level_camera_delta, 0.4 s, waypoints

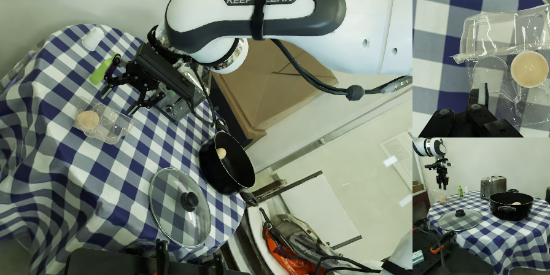R 105 386 510, 1 99 -17, -99 -1 -10, 64. Camera 508, 48 45 75, 68 -73 0

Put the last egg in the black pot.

R482546493499508497499
